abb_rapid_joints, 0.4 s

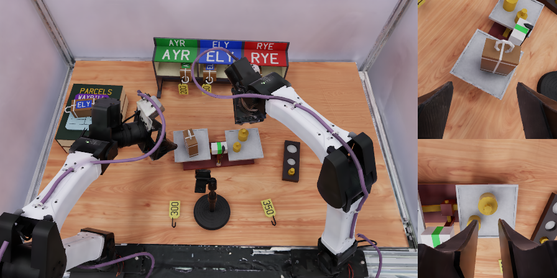R joints 34 109 100 -55 13 26, 372 -80 163, 48 4 -88, 11 -99 2, 25. L joints -11 68 44 -10 43 20, 300 144 185, 48 -78 -41, -83 -55 8, 74. Camera -164 16 965, 50 1 -86, 2 -100 0
T_ROB_R: MoveAbsJ [34.4,109.4,99.8,-55.4,12.8,25.5], vmax, fine, tool0;
T_ROB_R: g_MoveTo 25.4;
T_ROB_L: MoveAbsJ [-10.6,68.3,44.1,-10.4,42.8,20.2], vmax, fine, tool0;
T_ROB_L: g_MoveTo 73.7;

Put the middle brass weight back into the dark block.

T_ROB_R: MoveAbsJ [34.6,109.1,101.4,-57.6,12.5,25.8], vmax, fine, tool0;
T_ROB_R: g_MoveTo 26.4;
T_ROB_L: g_MoveTo 73.6;
